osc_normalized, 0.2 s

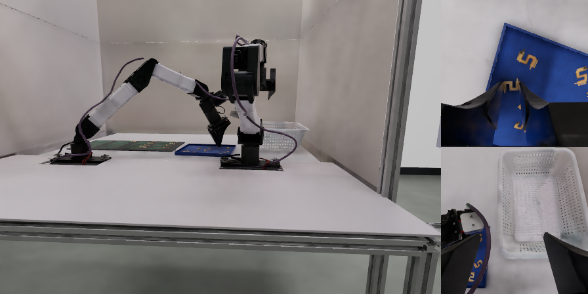R 233 -332 236, 90 -7 -43, -8 -100 0, 94. L 277 -174 28, 12 -49 -87, -97 -25 1, 27. Camera -890 -273 226, 98 8 -18, 8 -100 0

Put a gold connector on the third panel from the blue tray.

[0.000, 0.000, 0.000, 0.000, 0.000, 0.000, -0.99, 0.013, 0.042, 0.077, 0.001, -0.008, 0.031, 0.58]
